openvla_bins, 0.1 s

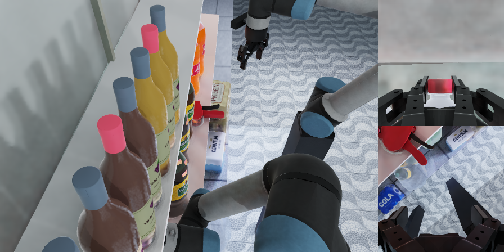R 232 -238 1144, 2 67 74, 72 -52 46, 85. L -219 214 655, -93 -25 -26, 0 -73 69, 30. Camera 982, 0 -68 -73

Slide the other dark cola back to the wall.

128 128 128 128 128 128 255 127 128 128 128 128 128 1
